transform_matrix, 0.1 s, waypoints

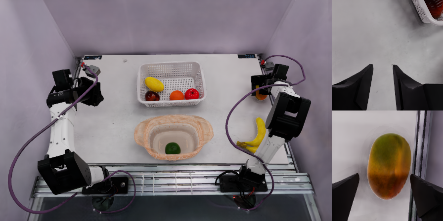R 464 -477 56, 65 -9 -76, 1 -99 12, 83. L 339 327 215, 69 -32 -65, -42 -91 1, 35. Camera -172 19 959, 50 1 -86, -1 -100 -2
right matrix: 0.764 0.010 0.645 0.464 0.087 -0.992 -0.088 -0.477 0.639 0.124 -0.759 0.056; gripper: 0.083
left matrix: 0.597 -0.416 0.686 0.339 -0.264 -0.909 -0.322 0.327 0.758 0.012 -0.653 0.215; gripper: 0.035

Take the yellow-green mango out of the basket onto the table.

right matrix: 0.777 0.024 0.629 0.460 0.085 -0.994 -0.068 -0.474 0.624 0.106 -0.774 0.042; gripper: 0.084
left matrix: 0.597 -0.421 0.683 0.339 -0.266 -0.907 -0.326 0.327 0.757 0.013 -0.653 0.215
